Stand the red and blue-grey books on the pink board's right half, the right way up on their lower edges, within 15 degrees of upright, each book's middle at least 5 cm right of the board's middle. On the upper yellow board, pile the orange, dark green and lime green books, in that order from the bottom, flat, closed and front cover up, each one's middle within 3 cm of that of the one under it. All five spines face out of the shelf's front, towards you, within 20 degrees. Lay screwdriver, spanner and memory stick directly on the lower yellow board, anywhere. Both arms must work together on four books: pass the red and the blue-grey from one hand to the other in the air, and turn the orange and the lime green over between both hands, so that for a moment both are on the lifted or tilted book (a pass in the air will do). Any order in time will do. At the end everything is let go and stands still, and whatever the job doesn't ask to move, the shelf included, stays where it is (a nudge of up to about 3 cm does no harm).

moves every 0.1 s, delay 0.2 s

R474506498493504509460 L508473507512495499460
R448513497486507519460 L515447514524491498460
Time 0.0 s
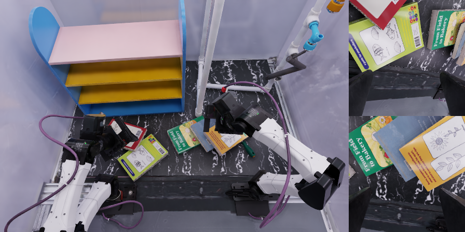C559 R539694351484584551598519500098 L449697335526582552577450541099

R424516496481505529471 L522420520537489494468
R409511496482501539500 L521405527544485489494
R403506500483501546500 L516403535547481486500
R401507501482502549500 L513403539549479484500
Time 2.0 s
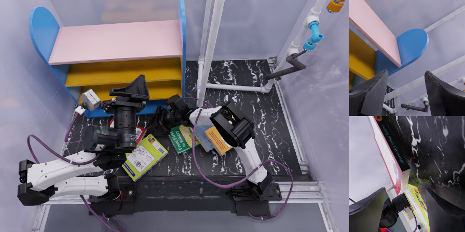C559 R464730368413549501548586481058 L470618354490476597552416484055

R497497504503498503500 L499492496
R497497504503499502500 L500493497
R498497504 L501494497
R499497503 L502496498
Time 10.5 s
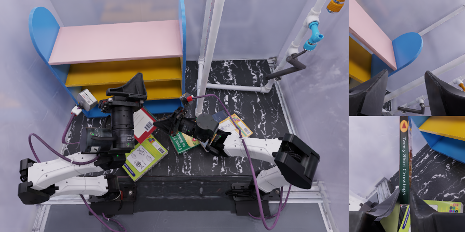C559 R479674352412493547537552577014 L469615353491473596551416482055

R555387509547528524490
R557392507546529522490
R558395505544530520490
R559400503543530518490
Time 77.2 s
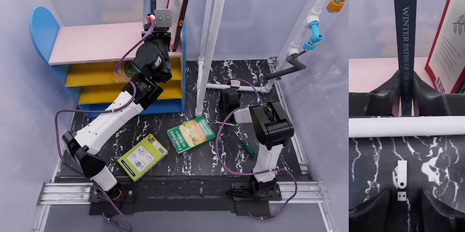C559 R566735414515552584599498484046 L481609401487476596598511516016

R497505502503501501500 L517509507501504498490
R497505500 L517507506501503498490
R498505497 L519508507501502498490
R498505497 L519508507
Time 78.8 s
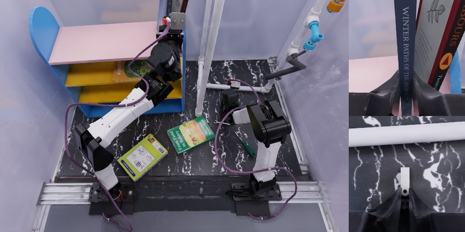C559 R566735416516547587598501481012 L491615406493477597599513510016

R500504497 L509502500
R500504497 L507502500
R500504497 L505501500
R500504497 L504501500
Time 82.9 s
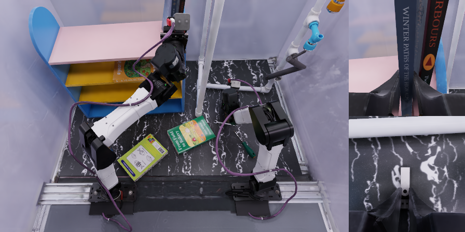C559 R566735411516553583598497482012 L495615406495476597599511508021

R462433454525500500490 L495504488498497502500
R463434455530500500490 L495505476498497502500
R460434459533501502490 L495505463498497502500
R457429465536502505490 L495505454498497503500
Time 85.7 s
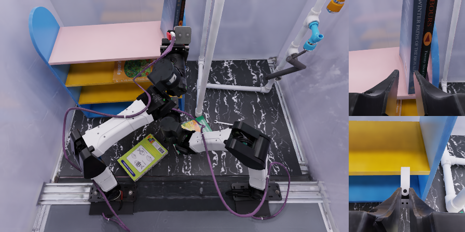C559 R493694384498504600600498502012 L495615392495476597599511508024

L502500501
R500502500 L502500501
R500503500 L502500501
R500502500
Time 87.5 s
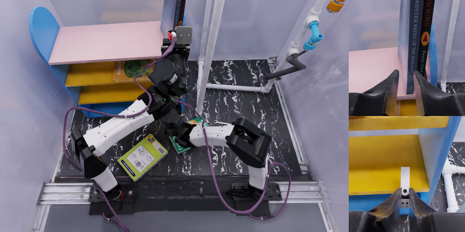C559 R493689392499502600600502501012 L496615393496476597599511507024

R496516527498499497490
R495515524498499497490
R495515521498499497490
R496515519498499497490
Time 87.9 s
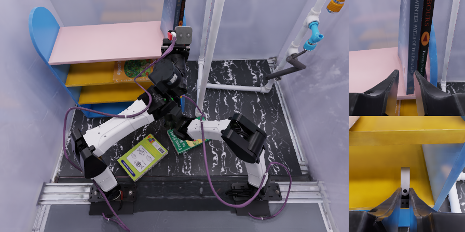C559 R492690400498503600600501502012 L496615393496476597599511507024

R497516517498499498490
R498516514498499498490
R499518511498499498490
R499520509
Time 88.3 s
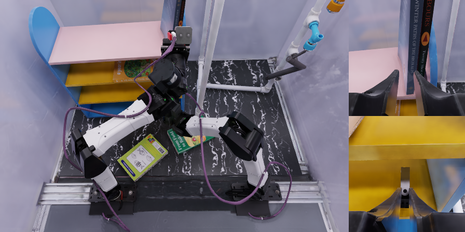C559 R492691404497503600600500503012 L496615393496476597599511507024

R498522509
R499521508
R499518508
R500513507500501500522
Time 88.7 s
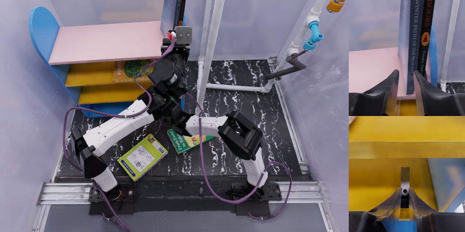C559 R492692405496504600600499504012 L496615393496476597599511507024

R500511507500501500522
R500511507500501500520
R500511507
R500510506
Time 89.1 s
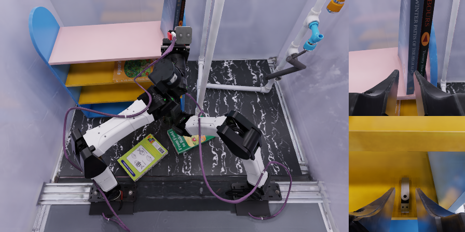C559 R491694405496505600600498504033 L496615393496476597599511507024

R500504504
R500498502
R499494501
R499496500
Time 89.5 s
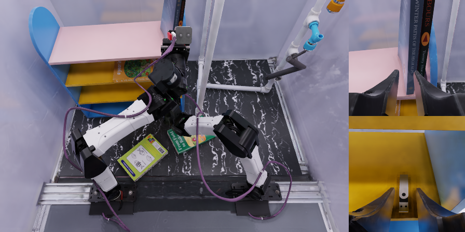C559 R492698406497506600600497503033 L496615393496476597599511507024

R500498500
hold
hold
hold
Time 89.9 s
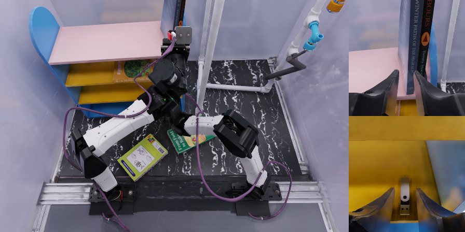C559 R491696407497505600600499503033 L496615393496476597599511507024

R501500488
R501500476
R502499458
R506498443
R521498436498491498507
R539502439495483495507
R562512451491474492505
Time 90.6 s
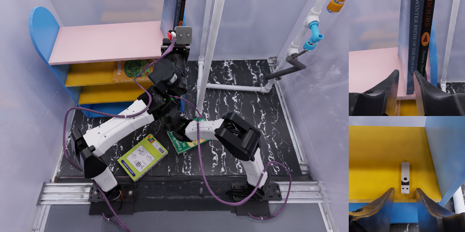C559 R491698394494506600600496507034 L496615393496476597599511507024

R569517463489468492500
R571527473485463489500
R568539476481458484500
R551541478481459483500
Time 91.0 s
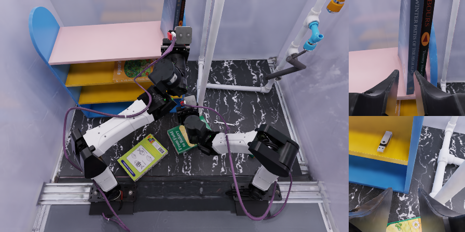C559 R514699382472514595595492529039 L496615393496476597599511507024

R536542476481461483500
R523544472481462485500
R522546471480464485500
R539545473479460486500
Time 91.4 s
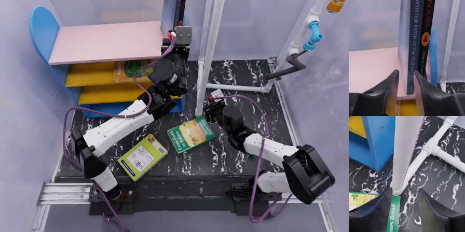C559 R533703384451529582583486555039 L496615393496476597599511507024

R553541476478455486500
R548531480481455491500
R533530477483456496500
R518531468484458501500
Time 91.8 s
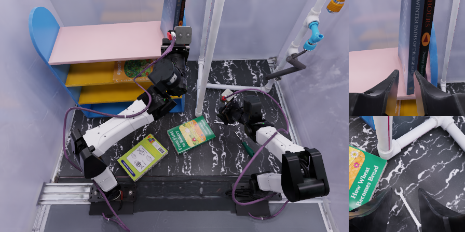C559 R555712386439551561563485576039 L496615393495476597599511507024

R514527466485461504500
R511528470488469506500
R506531471490477507500
R494524469491484508500
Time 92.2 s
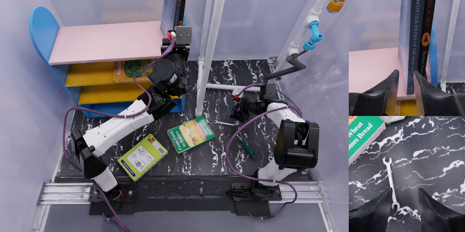C559 R565721386426559533535492593039 L496615393495476597599511507024

R488512473493489507500
R489499481495494507500
R490495486496497507500
R491495487495498506500
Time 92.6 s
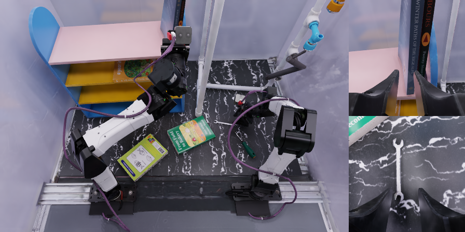C559 R565728382422559521523495597039 L496615393495476597599511507024

R491496487494499506500
R493497488494499505500
R494498490495500504500
R496499494496500503500
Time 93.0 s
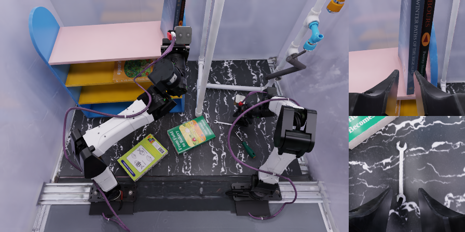C559 R564727380420557520522497598039 L496615393495476597599511507024

R498500497
hold
hold
hold
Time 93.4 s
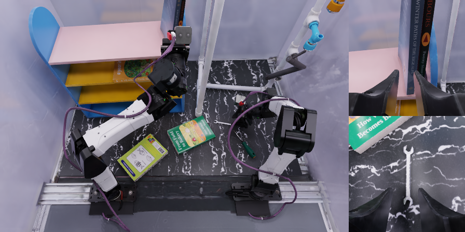C559 R563726378418555517521501598039 L496615393495476597599511507024

hold
hold
hold
hold
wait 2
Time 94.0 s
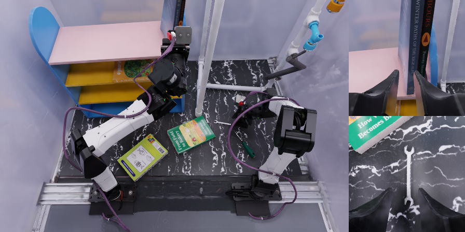C559 R563727378418555517521502598039 L496615393495476597599511507024

hold
R501508501
R501515502
R501518502
R501519501
R500517499
R500516497
R500516494
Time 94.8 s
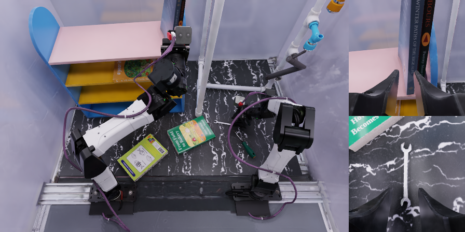C559 R563730380418555517521501598039 L496615393495476597599511507024

R499516492
R499517492
R499517492
R499516492
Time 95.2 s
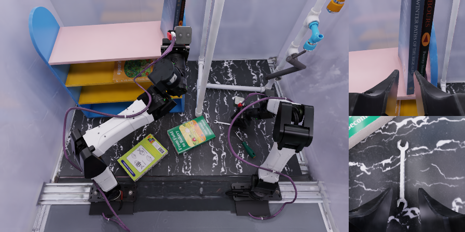C559 R563733381418555518521500598039 L496615393495476597599511507024

R499513491
R499509491
R499508491499500499461
R499508491498500499461
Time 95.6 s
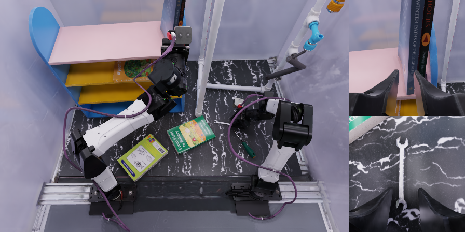C559 R563735381418555518521500598039 L496615393495476597599511507024

R499508491498500500474
R499506492
R500506492
R501506493498500498500
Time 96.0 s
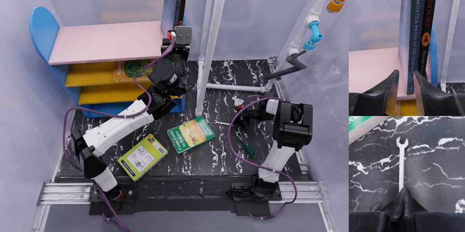C559 R563735381417553518521499598000 L496615393495476597599511507024

R502506494498500497500
R503506494497500497500
R503506494497500496500
R503506494497500496500
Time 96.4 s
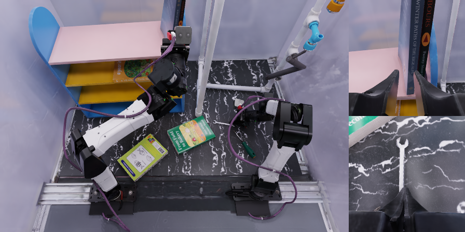C559 R562735381417552519521499598000 L496615393495476597599511507024

R503506494497500496500
R503506494498500496500
R503505495498500497500
R503505495498500497500
R503505495497500497500
R503505495497500497500
R503501495497500497500
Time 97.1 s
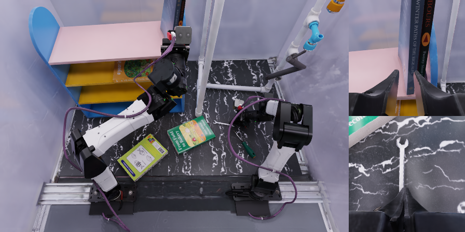C559 R562735380417552519521499598000 L496615393495476597599511507024

R503496495497500497500
R503494495497500497526
R503491496497500497526
R502492498498500498522
R501492500
R500492502
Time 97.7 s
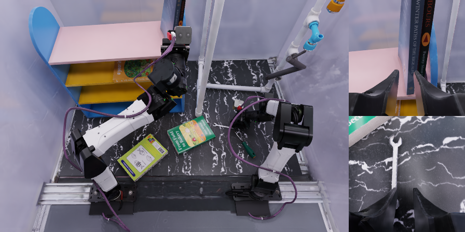C559 R563735378418555517521501598025 L496615393495476597599511507024

R500492503
R500492504
R500492504
R500492505
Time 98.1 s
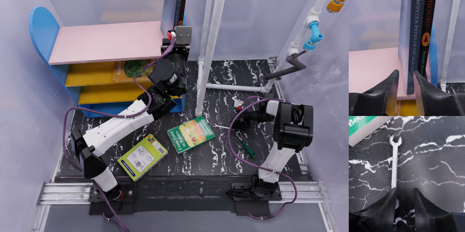C559 R563735378418555517521502598025 L496615393495476597599511507024

R500492506
R500492507503500501500
R499492507504500501500
R498492507504500502500
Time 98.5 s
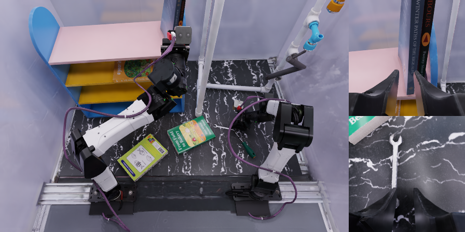C559 R564735377420557515522504598025 L496615393495476597599511507024

R498493506504500502500
R499495505503500502500
R498496504502500502500
R498497503
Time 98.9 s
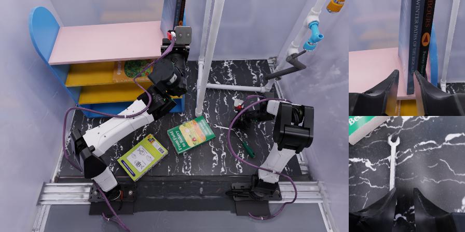C559 R564734378420557516522502598025 L496615393495476597599511507024

R497498502
R498498501
hold
hold
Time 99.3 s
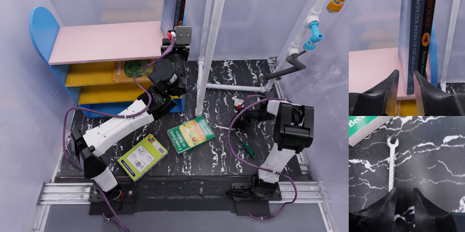C559 R563733379419556517521502598025 L496615393495476597599511507024

hold
hold
hold
R493501496499500496500
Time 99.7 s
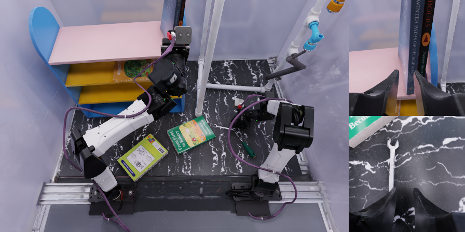C559 R563733379419556517521502598025 L496615393495476597599511507024

R485501492498500493500
R487501492498500493500
R486506487496501491500
R491512486494502490500
R492515484493503489500
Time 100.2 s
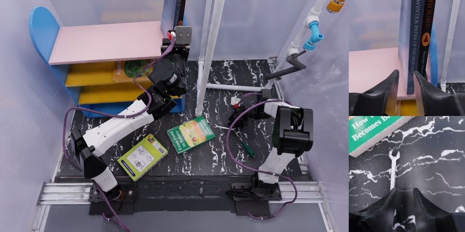C559 R558730379420557517519498598025 L496615393495476597599511507024

R495514487494502490500
R498516489495502492500
R502519491496503493500
R503521491496503494500
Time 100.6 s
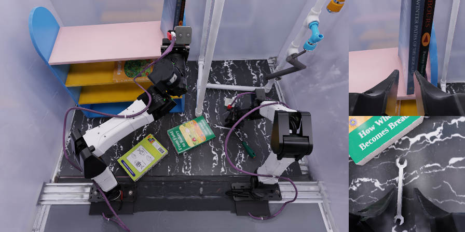C559 R555730377423562516520499598025 L496615393495476597599511507024

R503522491496502494500
R503521493497501495500
R504521493497501495500
R504520492497501496500
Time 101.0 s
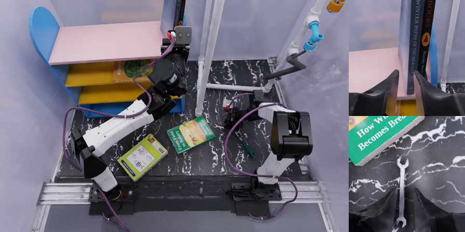C559 R554732377424563517521500598025 L496615393495476597599511507024

R504520491496501496500
R504519491496501496500
R504518491495501496500
R504518490495501496500
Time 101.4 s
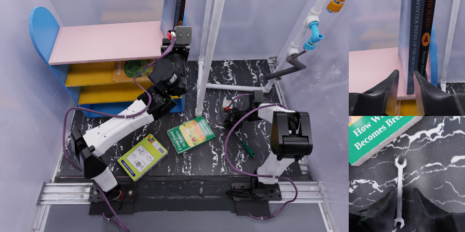C559 R554732377425563518521498598025 L496615393495476597599511507024

R504518490495501496500
R503517491495501496500
R502512494496500497500
R501506497
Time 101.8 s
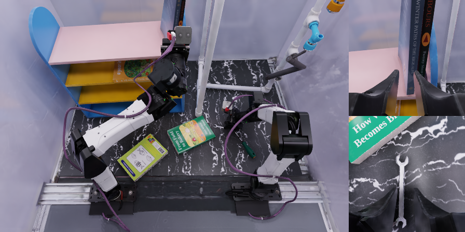C559 R555735376426565517522499598025 L496615393495476597599511507024

hold
R501502499
R501502499
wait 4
R500501499499500500487
R500501499499500500487
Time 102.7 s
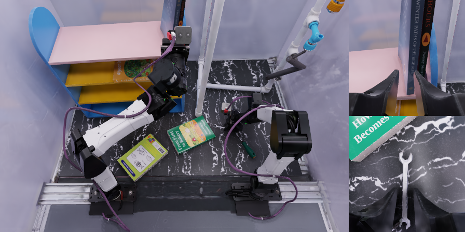C559 R555736375427566516522501598025 L496615393495476597599511507024

R500501499499500500490
R500501498
R500501497
R500501497
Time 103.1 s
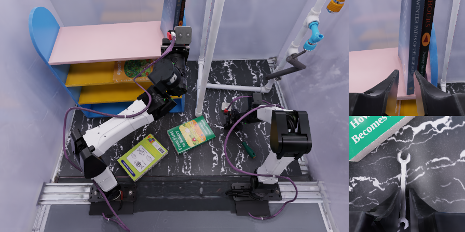C559 R555736376427566517522500598013 L496615393495476597599511507024

R500501497498500500495
R500501497498500500495
R500501497
R500501497
R500501497
R500501497
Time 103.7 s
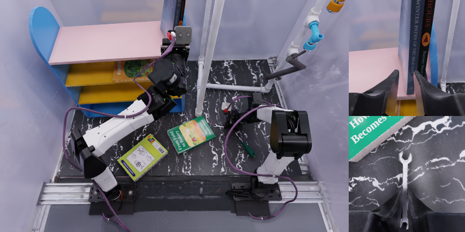C559 R555736376427566517522500598008 L496615393495476597599511507024

R500501498
R500501497
R500501497
R500501497
R500501497
R500501497
R500501497
R500501497
R500501497
R500501497
R500501497
R500501497
R500501497
R500501497
R500501497
R500501497
R500501497
R500501497
R500501497
R500501497
R500501497
R500501497
R500501497
R500501497
R500501497
R500501497
R500501497498500500495
R500501497498500500495
R500501497498500500495
R500501497498500500505
R500501497
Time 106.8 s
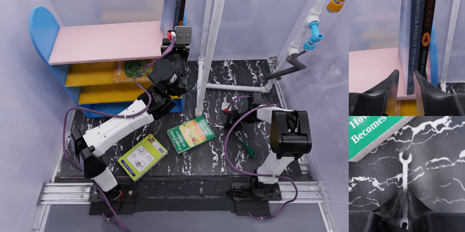C559 R555736376427566517522500598008 L496615393495476597599511507024

R500501497
R500501497
R500501497
R500501497
R500501497
R500501497
R500501497
R500501497
R501488500
R501475503
R492461503499499500500
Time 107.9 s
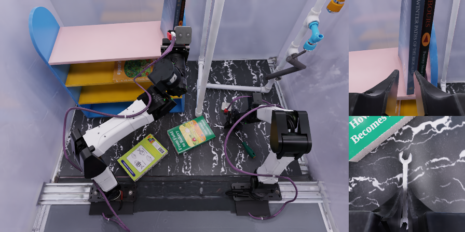C559 R555736376427566517522500598008 L496615393495476597599511507024

R481448506
R458443503507497502500
R441439498509497504500
R430441498513499505500
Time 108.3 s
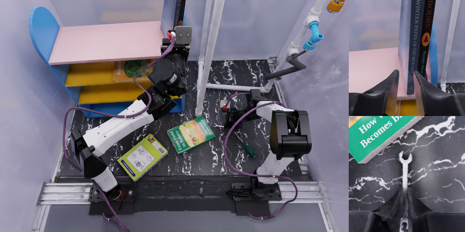C559 R553732375429569512520505598008 L496615393495476597599511507024

R427445503517502507500
R427449512522506509500
R427453517525509510500
R426452523528512512500
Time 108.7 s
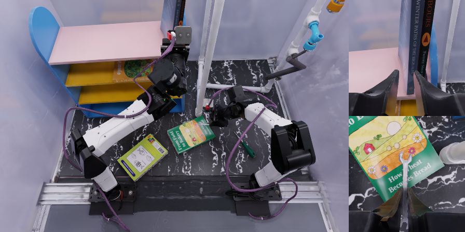C559 R532719371428568512512496599008 L496615393495476597599511507024

R424448529531514514500
R424443532534515515500
R424441534535516516500
R424441535533515514500
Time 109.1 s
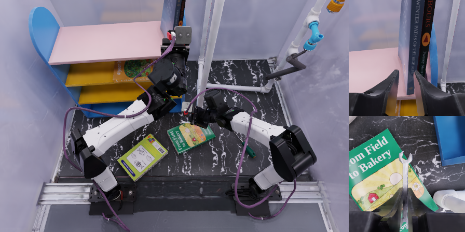C559 R506712371426561529516474595008 L496615393495476597599511507024

R422434538533514515500
R426425539532512516500
R433424535530511516500
R450432529524509515500
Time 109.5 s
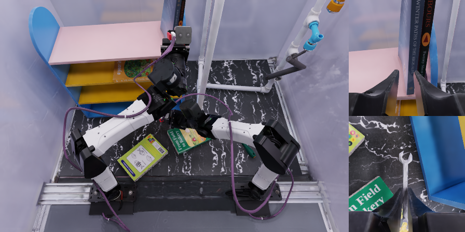C559 R484709374428553546521453586008 L496615393495476597599511507024

R462439524520507513500
R477446519516505512500
R486450516513504512500
R490452513511502512500
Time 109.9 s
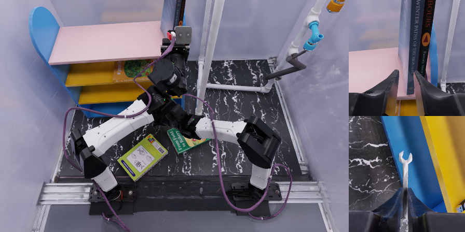C559 R472703379430544556526443578008 L496615393495476597599511507024

R490453511510501513500
R489454510510501513500
R489454510510501513500
R490456509509500512500
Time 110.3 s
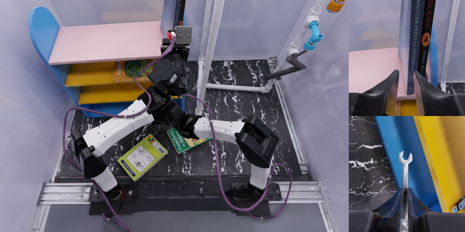C559 R472702380431543558527441576008 L496615393495476597599511507024

R492463507507500510500
R495473504505500507500
R499483501503500504500
R501489500
